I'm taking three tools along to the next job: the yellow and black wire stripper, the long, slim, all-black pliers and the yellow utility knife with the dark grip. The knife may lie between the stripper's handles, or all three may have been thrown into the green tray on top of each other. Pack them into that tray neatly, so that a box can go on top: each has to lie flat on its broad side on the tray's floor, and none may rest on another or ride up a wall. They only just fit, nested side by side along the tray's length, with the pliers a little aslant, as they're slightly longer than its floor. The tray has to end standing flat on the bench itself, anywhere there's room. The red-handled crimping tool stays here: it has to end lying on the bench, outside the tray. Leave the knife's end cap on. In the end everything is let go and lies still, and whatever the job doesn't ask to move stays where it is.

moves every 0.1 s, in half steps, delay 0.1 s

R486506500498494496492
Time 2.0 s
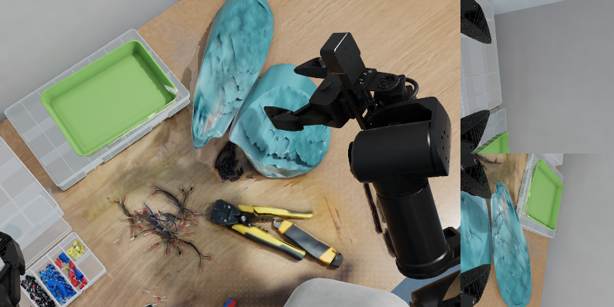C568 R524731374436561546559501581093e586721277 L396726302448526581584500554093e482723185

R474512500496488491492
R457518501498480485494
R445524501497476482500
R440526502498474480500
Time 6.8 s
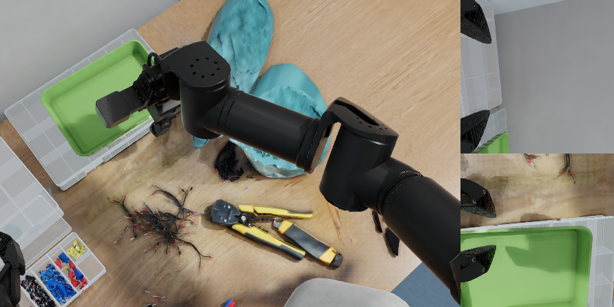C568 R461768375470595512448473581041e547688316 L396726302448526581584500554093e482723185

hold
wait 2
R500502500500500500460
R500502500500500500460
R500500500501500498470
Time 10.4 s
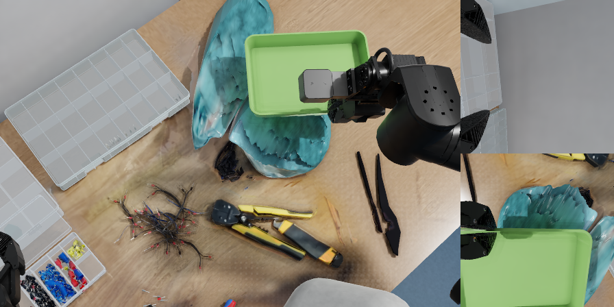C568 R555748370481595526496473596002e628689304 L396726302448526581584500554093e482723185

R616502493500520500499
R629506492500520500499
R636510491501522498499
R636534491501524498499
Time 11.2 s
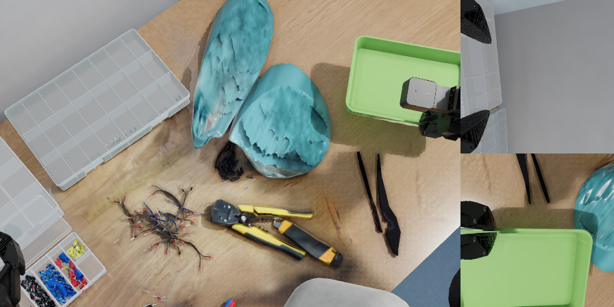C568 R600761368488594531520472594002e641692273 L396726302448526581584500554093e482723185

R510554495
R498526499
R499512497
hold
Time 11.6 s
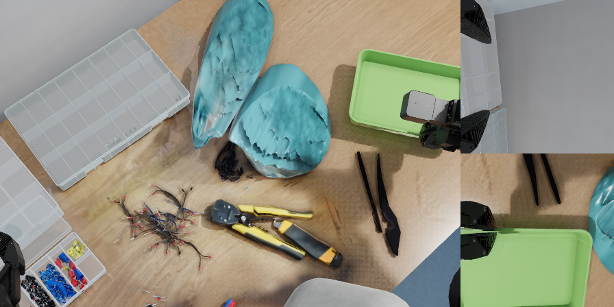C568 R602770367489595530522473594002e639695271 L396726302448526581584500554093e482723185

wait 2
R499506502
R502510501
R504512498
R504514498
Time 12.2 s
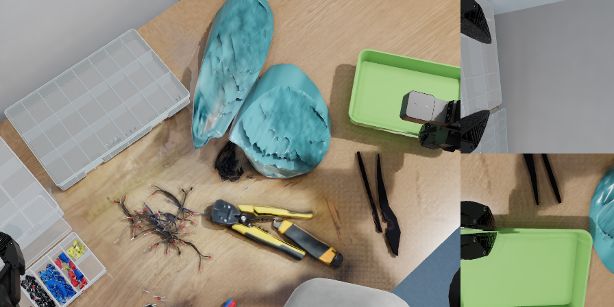C568 R603771367489595530522473594002e639696271 L396726302448526581584500554093e482723185

R504514498
R504514498
R504512498
R504512498
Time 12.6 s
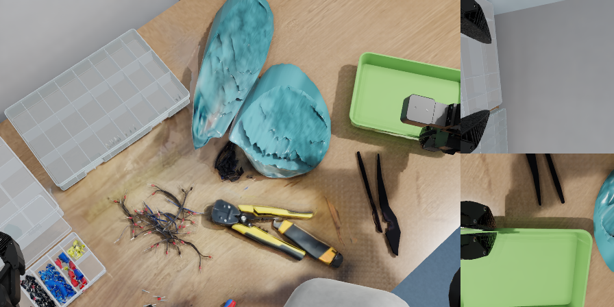C568 R604773367489595530522473594002e638696270 L396726302448526581584500554093e482723185

R503512499
R503510499
R500508500
R500508500
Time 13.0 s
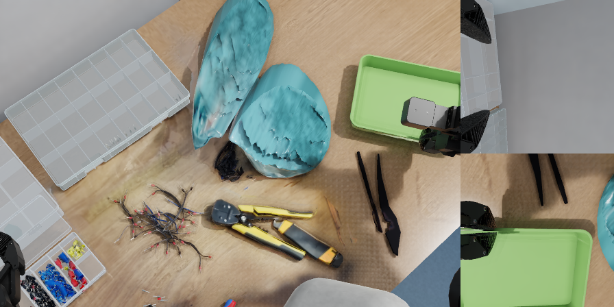C568 R604775367489595530522473594002e638697270 L396726302448526581584500554093e482723185

R498510499
R498510499
R500510500
R500510500
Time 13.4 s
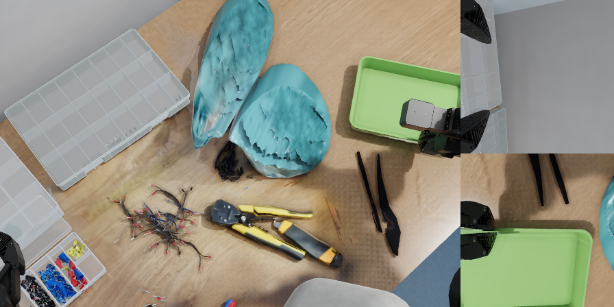C568 R604777367489595530522473594002e638697270 L396726302448526581584500554093e482723185

R500510500
R498510499
R500510500
R500500500
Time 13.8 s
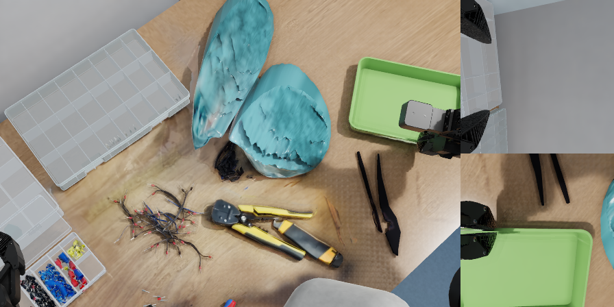C568 R604778368488594531522472594002e637697270 L396726302448526581584500554093e482723185

R500500500
hold
hold
hold
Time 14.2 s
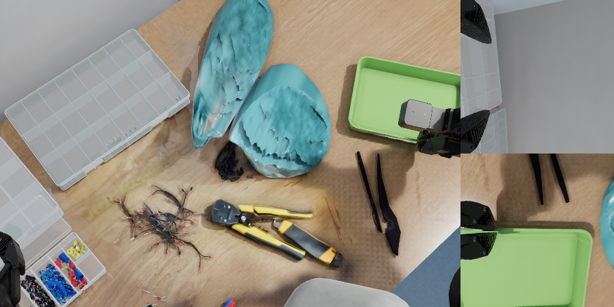C568 R604778368488595530522473594002e637698270 L396726302448526581584500554093e482723185

hold
R500500500500500500540
R500500500500500500540
R500500500500500500540
R500500500500500500540
R500500500500500500540
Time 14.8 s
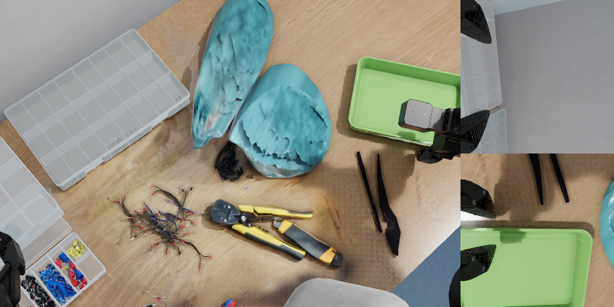C568 R604778368488595530522473594045e637698270 L396726302448526581584500554093e482723185

R500500500500500500533
R500500500500500500519
R500500500500500500508
hold
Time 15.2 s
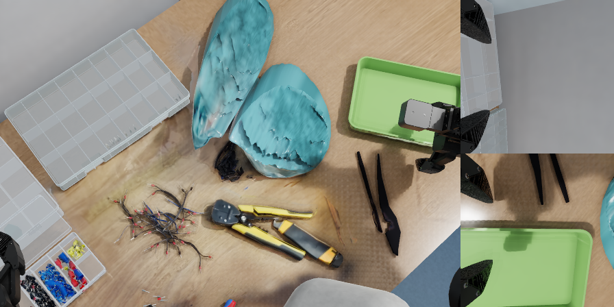C568 R604778368488595530522473594083e637698270 L396726302448526581584500554093e482723185

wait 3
R500498500
R500496500
R500484500
R500470500
R500450500489496502500
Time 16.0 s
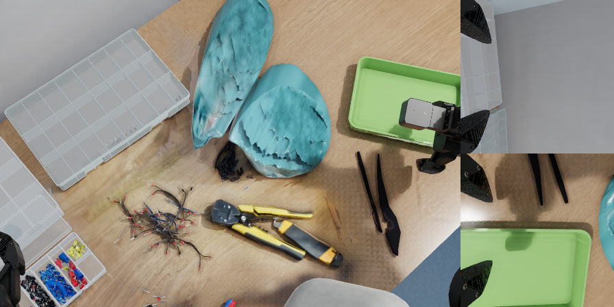C568 R604777367488595530522473594084e638697271 L396726302448526581584500554093e482723185

R501436498476494504500
R486444491486472500500
R467464474497450501500
R462490452498442499500
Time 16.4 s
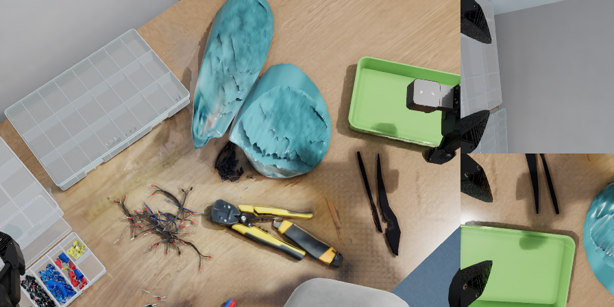C568 R601766365483597517507484598084e641691276 L396726302448526581584500554093e482723185

R463498453499440497500
R460504451498438499500
R462504452498438499500
R463506453498440499500
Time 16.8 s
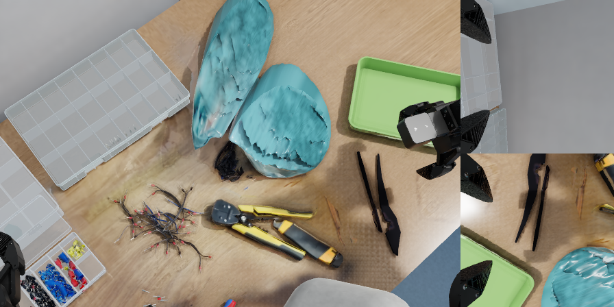C568 R591766355477597507462484591084e645685276 L396726302448526581584500554093e482723185

R460506451498438499500
R460508451499438497500
R460508451499438497500
R458506450498436499500
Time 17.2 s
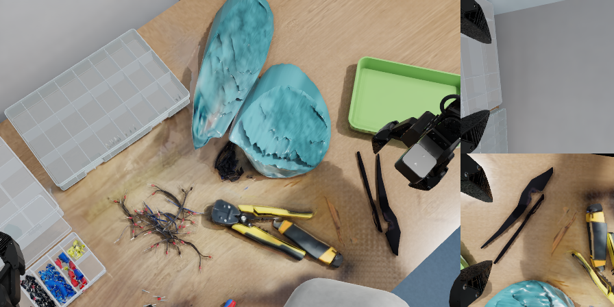C568 R582766345477597496425485565084e646679283 L396726302448526581584500554093e482723185

R456506453500436500500e490462565
R457506456501436498500e484460570
R460506451499436497500
R461506454499440497500
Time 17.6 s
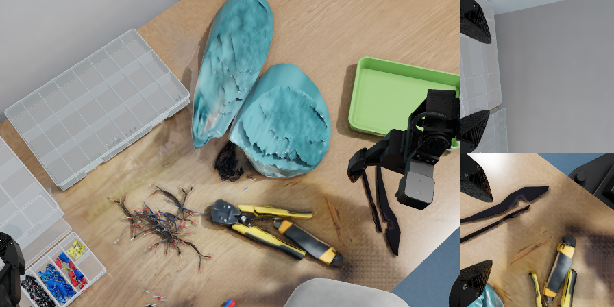C568 R572767335482597486404485523084e643672296 L396726302448526581584500554093e482723185

R463506458501442498500
R471504467501456498500
R480500475499468497500
R480500475500470500500
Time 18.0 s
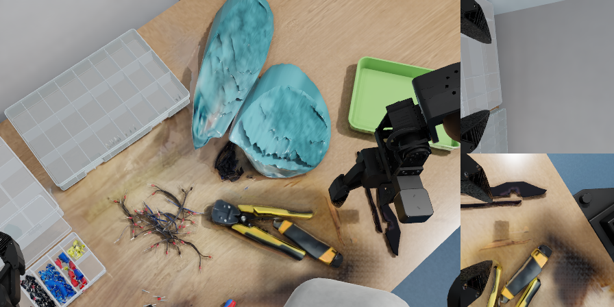C568 R566768327489598481402486488084e637665310 L396726302448526581584500554093e482723185

R476500478500468500500
R464502468500458500500
R452502464501448503500
R445502460500442504500
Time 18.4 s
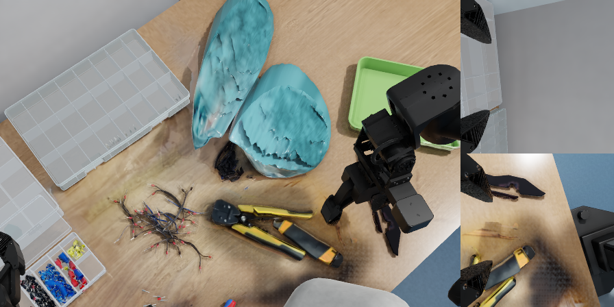C568 R562769321497598478409488460084e631674312 L396726302448526581584500554093e482723185

R445502460501438503500
R449502465501444503500
R453500466501452503500
R469500478502468501500
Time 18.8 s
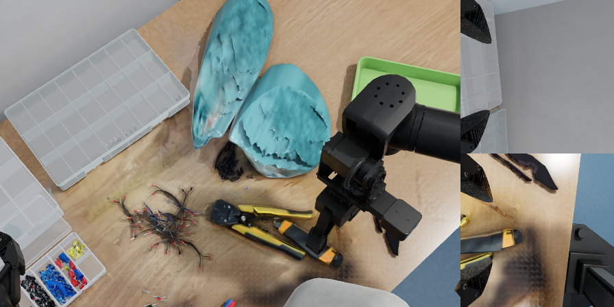C568 R553769313505598479433487427084e618687314 L396726302448526581584500554093e482723185

R479502482499478502500
R491502492500488500500e486492515
R495500497e495488511
R501498503
